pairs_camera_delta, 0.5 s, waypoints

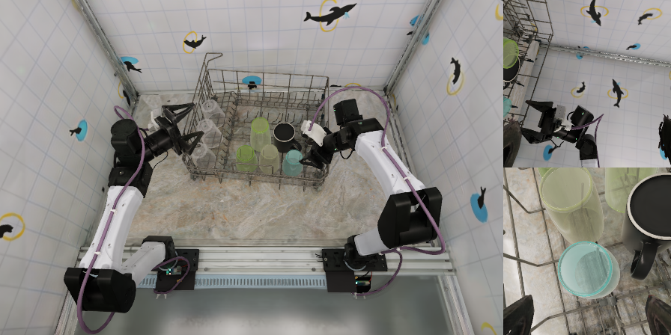R 178 -50 902, -56 19 81, 39 -80 45, 78. L -154 -128 760, 76 -55 35, -9 -62 -78, 95. Camera 954, -4 -49 -87

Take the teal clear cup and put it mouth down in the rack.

R: position x=-1 y=-5 z=-20 rotation rx=+1.5 ry=-1.6 rz=+0.1 grip=+1 | L: position x=+0 y=+0 z=+0 rotation rx=+0.3 ry=+0.1 rz=+0.5 grip=+1
